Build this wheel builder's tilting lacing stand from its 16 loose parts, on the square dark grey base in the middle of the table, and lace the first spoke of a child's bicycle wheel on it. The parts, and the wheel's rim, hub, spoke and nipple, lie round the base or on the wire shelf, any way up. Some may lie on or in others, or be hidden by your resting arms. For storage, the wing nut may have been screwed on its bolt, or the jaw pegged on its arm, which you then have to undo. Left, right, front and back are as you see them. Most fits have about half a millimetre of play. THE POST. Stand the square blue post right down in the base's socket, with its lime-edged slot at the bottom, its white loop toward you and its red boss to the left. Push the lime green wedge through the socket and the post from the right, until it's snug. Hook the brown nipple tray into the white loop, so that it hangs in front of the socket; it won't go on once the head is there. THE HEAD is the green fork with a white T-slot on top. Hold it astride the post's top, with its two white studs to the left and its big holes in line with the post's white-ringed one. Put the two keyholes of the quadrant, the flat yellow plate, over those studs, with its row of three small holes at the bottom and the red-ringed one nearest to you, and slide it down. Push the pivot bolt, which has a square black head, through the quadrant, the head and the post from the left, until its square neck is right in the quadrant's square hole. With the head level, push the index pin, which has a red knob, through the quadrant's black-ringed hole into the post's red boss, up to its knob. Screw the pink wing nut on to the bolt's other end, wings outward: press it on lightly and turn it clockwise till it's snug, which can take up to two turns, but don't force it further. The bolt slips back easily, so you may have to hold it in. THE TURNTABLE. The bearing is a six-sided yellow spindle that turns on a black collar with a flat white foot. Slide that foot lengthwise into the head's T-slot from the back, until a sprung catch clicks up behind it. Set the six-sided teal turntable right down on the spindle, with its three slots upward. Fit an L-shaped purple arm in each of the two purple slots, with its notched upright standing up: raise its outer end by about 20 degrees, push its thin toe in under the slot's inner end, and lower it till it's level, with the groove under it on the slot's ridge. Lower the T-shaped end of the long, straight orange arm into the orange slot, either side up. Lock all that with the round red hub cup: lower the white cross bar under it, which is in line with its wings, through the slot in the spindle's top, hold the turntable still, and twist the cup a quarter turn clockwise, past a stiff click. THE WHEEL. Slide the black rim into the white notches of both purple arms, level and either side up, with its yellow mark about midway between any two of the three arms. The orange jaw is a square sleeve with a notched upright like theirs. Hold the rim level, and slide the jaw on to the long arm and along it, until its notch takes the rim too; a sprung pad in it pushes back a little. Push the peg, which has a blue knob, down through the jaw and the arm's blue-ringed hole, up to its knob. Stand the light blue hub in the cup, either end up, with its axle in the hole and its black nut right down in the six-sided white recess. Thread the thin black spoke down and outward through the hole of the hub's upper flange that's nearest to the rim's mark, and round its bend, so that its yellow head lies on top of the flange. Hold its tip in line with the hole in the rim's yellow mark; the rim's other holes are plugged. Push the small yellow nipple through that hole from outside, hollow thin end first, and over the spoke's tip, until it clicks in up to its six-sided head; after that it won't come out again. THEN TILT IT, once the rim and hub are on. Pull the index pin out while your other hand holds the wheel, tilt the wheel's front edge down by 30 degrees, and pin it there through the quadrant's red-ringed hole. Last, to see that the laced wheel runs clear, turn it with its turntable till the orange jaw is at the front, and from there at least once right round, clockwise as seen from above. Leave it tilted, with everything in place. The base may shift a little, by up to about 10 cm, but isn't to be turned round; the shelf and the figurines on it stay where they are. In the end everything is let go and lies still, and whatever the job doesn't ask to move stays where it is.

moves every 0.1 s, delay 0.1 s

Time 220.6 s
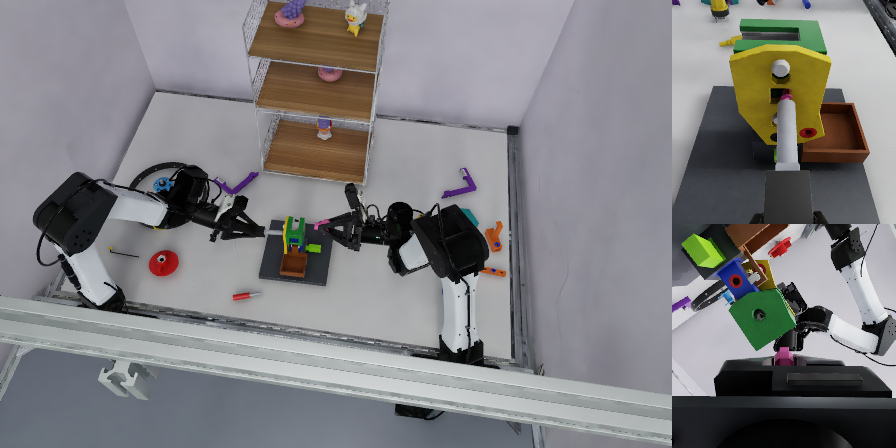C557 R490763419401500511491445417017 L453776423591539487487497401020

L487498504
L490497503
L493496501
L495495500
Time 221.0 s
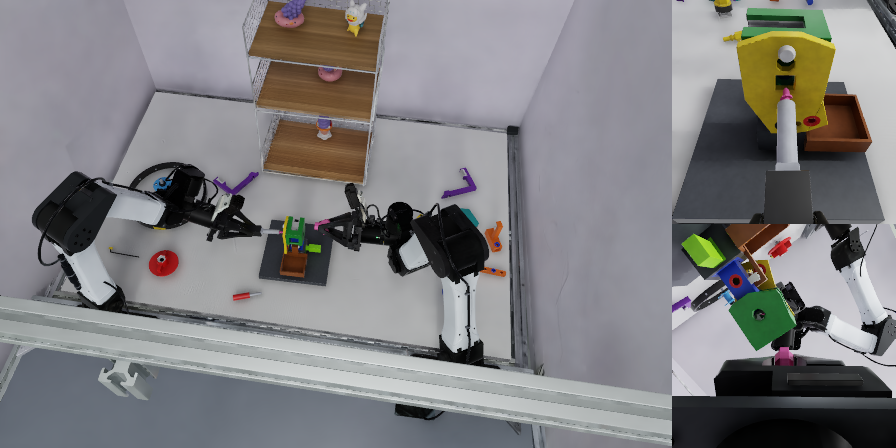C557 R490763419401500511491445417016 L450777424591540487487497401020

L496495500
L496495501
L497495501
L498498501
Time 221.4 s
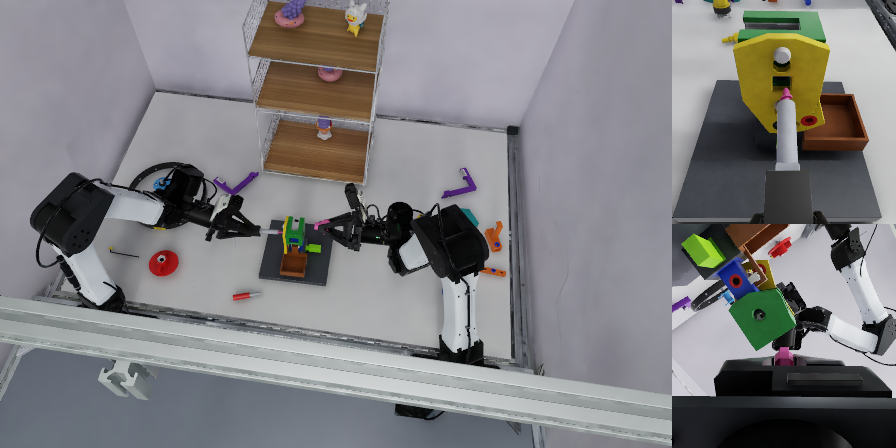C557 R490763419401500511491445417016 L450776424591540487487498401020

hold
hold
hold
L503502501
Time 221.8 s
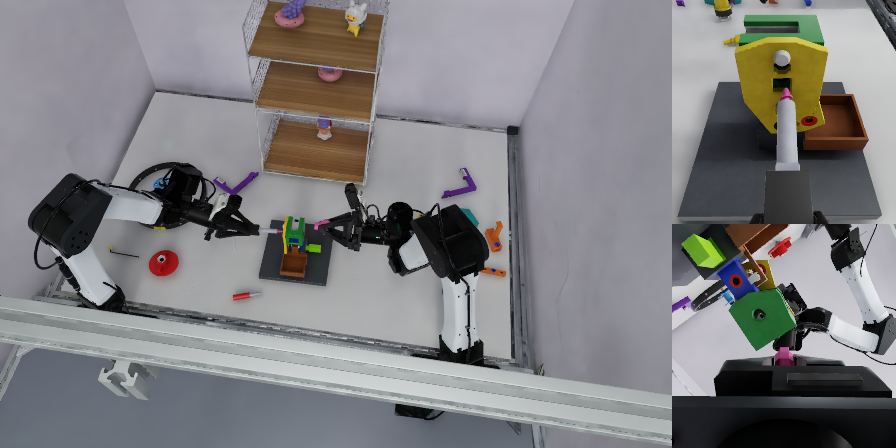C557 R490763419401500511491445417016 L449775424591540487486500401020

L505502502
L507503502
L507503502
L507502502
L506502503
L506502503
L506502503
L506502504
L505502503
L505501504
L504498504
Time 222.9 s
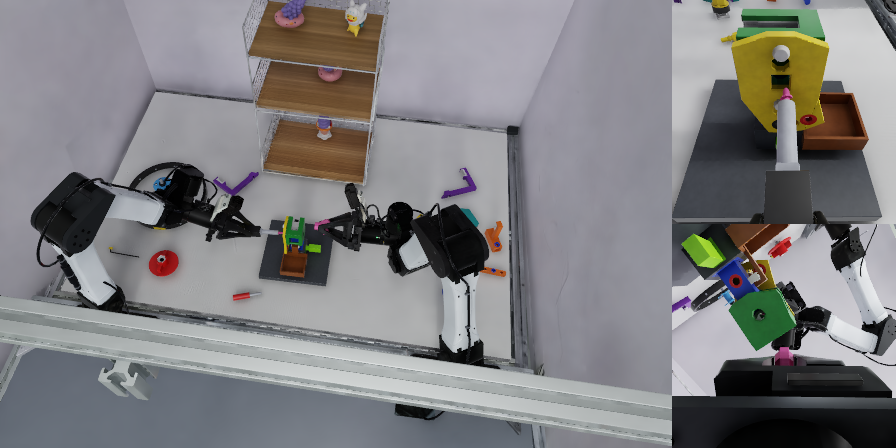C557 R490763419401500511491445417016 L450777424591540487486498401020

L503497505
L501497504
L500499503
hold
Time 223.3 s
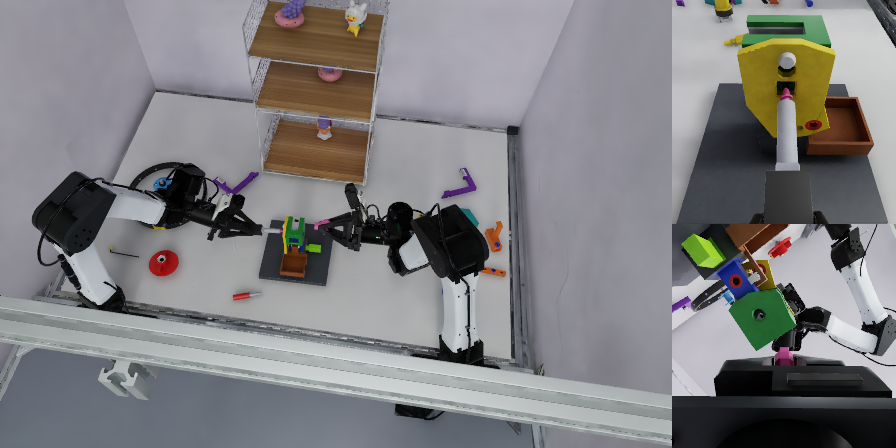C557 R490763419401500511491445417016 L451776425591539487487499401020

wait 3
L500500500
L501500499
L503500499
L503500498
L504500498
L505500498
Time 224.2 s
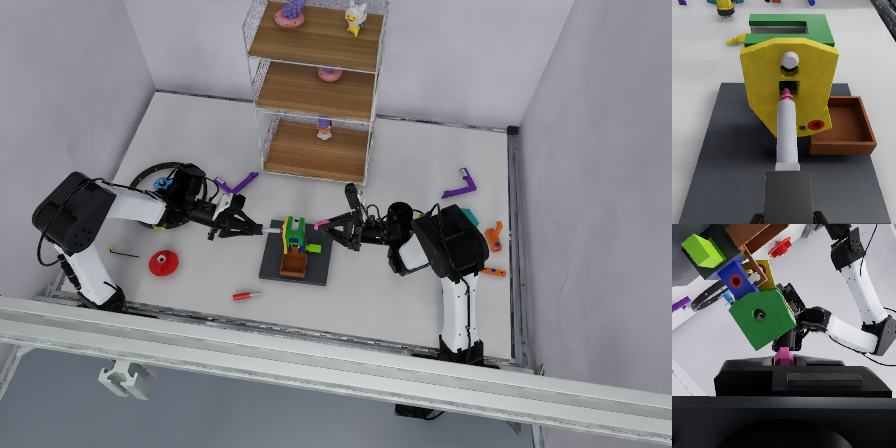C557 R490763419401500511491445417016 L451776425591540488487500401020

L505500499
L505500499
L506500500
L506500499
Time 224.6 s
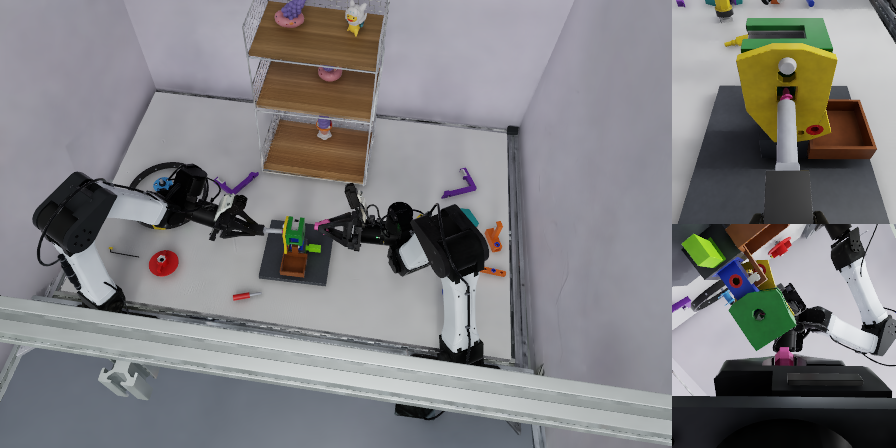C557 R490763419401500511491445417016 L452776424591540488487500401020

L507501499
L507501499
L505501499
L503500500
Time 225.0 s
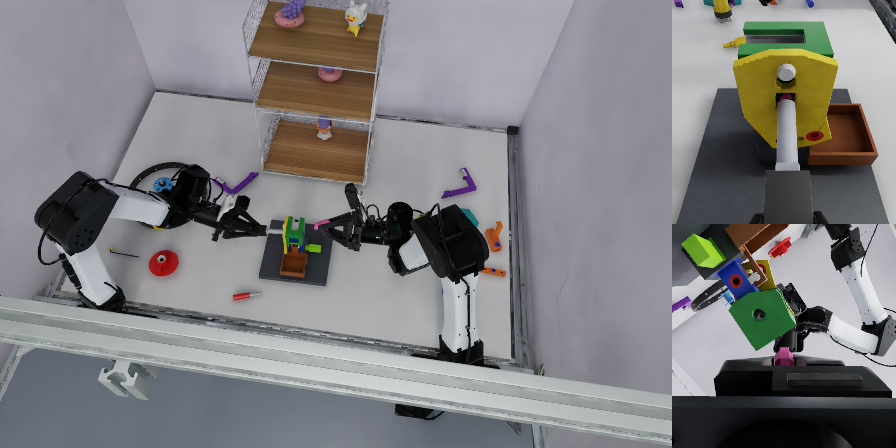C557 R490763419401500511491445417016 L454776424591540488487500401020

hold
hold
hold
hold
hold
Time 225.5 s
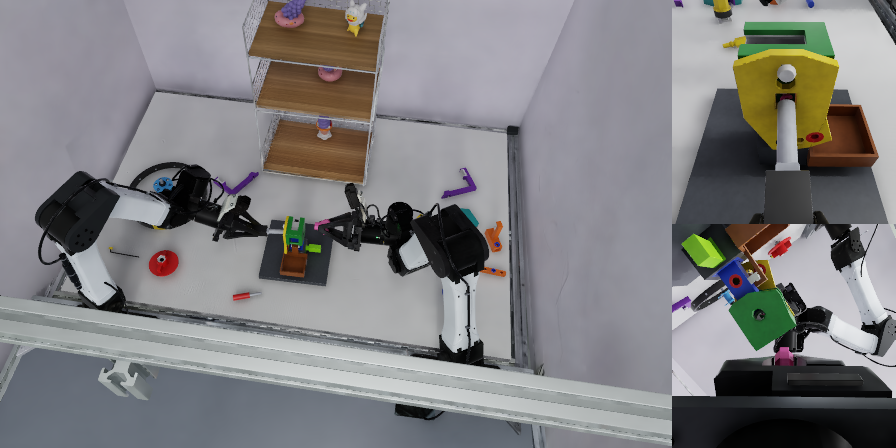C557 R490763419401500511491445417016 L454776424591540488487499401020

hold
hold
L498507499499499503490
L496512498497498505490
L494516498496497507490
L493518497495497508490
L492521496495497509490
L491523496494496510490
L490526495493496511490
L489529495492495512490
L487531495492495513490
L487532494491495513490
L487532494491495513490
L487532494492495513490
L487531494492495513490
L487532494491495513490
L487532494492495513490
L487531494492495513490
L487531494492495513490
L487532494491495513490
L491522496494497509490
L496513497497498505490
L499506498499499502490
L502499499501500500490
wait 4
L499499501
L497497501
L498497501
L498498501
L498497501
L498497501
L498497501
L498497501
L498498501
L498498501
L498498501
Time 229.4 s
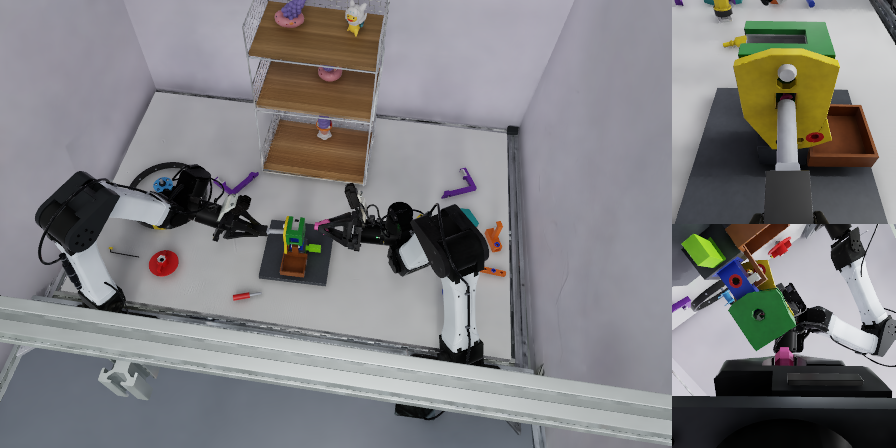C557 R490763419401500511491445417016 L454776424591540488487498401020

L498498500
L499498499
L499499498
L499500498
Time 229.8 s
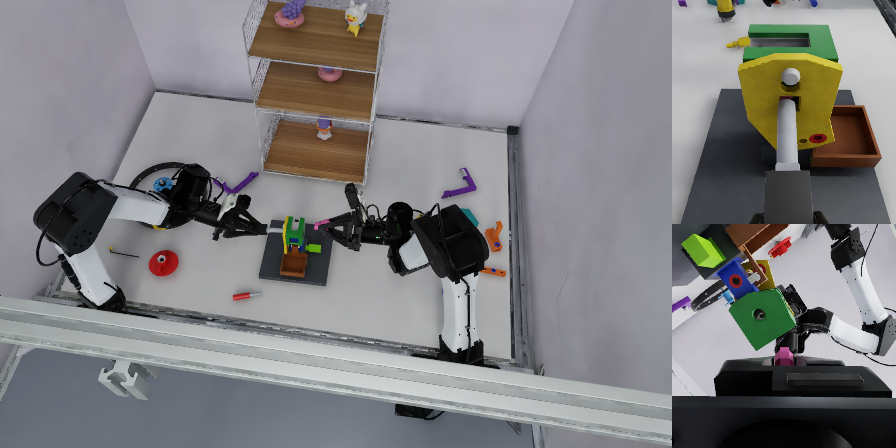C557 R490763419401500511491445417016 L454776425591541489488500401020

L499501498
L500500498
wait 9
L501500499
L502500499
L503500500
L503500501
L503500501
L503500501
L503500501
L503500501
L503500502
L502500502
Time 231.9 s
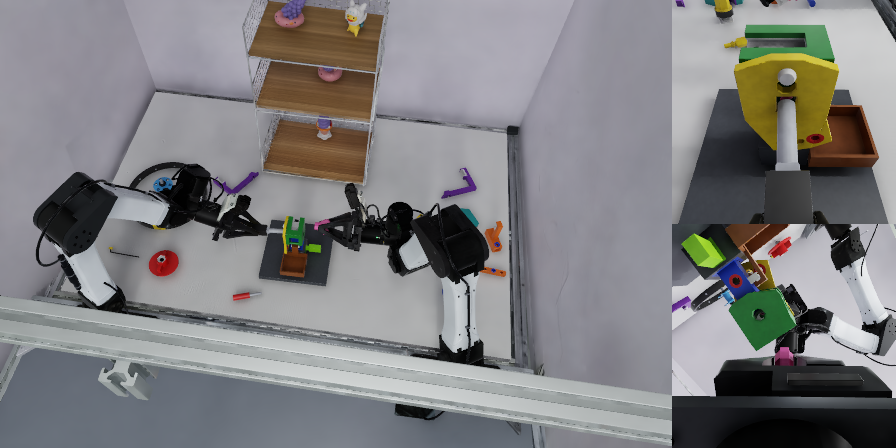C557 R490763419401500511491445417016 L454776424591541488487500401020

L502500502
L501501502
L501501502
L501501502
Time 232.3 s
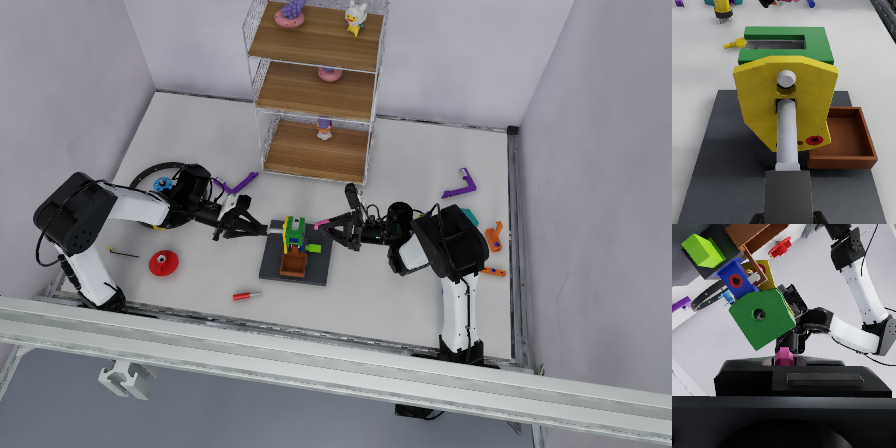C557 R490763419401500511491445417016 L454775424591541488487499401020

L501501502
hold
hold
hold
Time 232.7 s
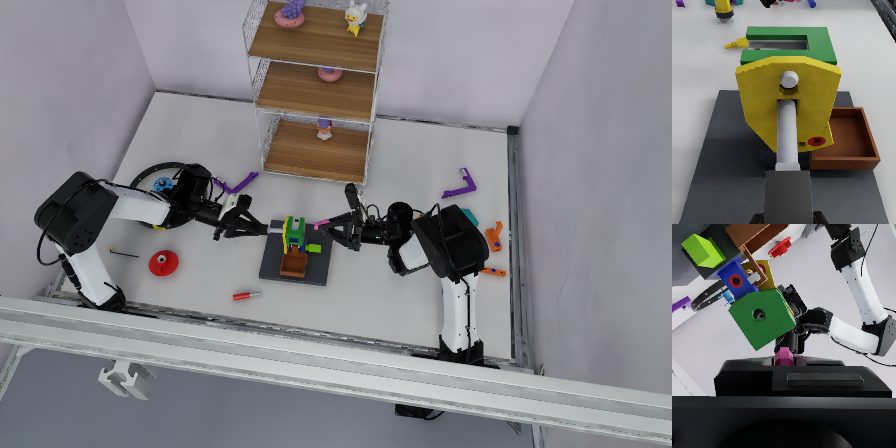C557 R490763419401500511491445417016 L455775424591541488487499401020

hold
L501500500
L502500500
L503500499
L504500499
L504498499
L504497499
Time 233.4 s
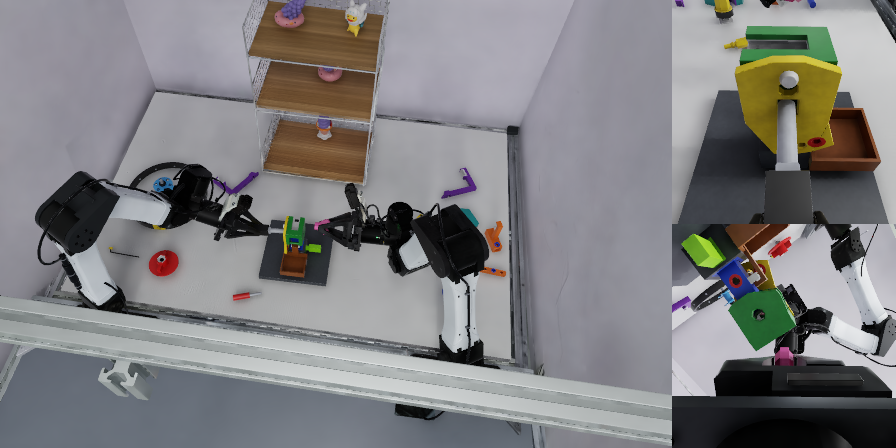C557 R490763419401500511491445417016 L455776424591540488487499401020

L503497500
L503496500
L502496500500500501490
L501496500
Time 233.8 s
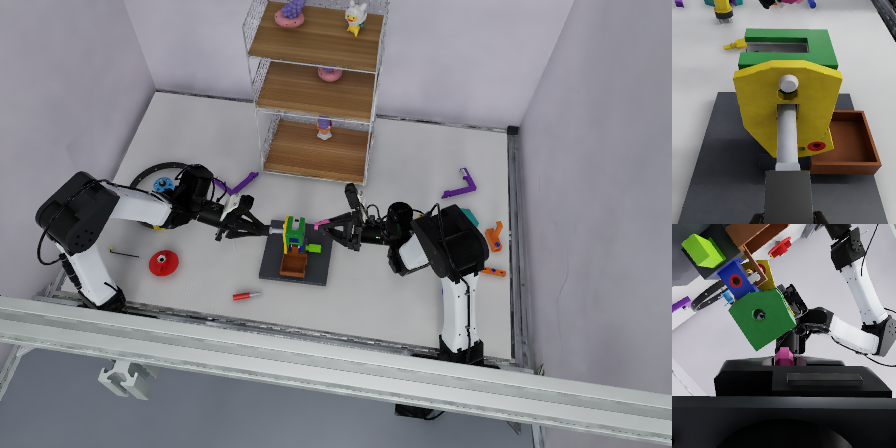C557 R490763419401500511491445417016 L456776424591541488488499401020

L501496500
L500496500500500501490
L500496500501500502490
L500496500
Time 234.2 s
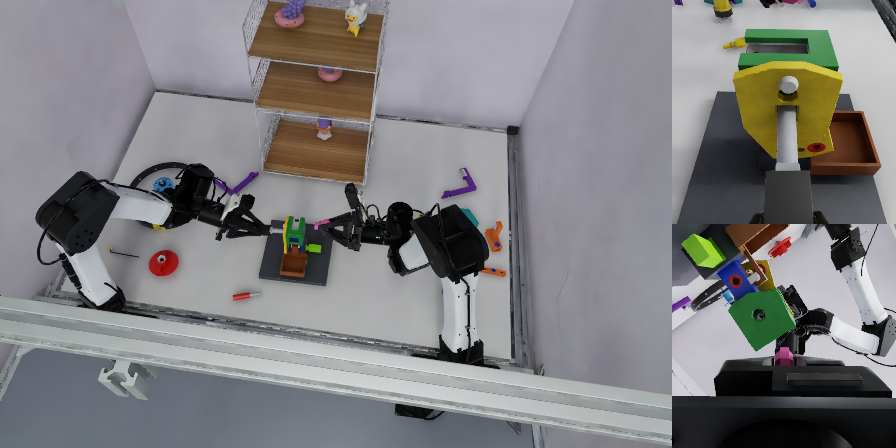C557 R490763419401500511491445417016 L456775424590541488488498401020

L500496500
L500496500502500502490
L500496500503500502490
L500496500502500502490
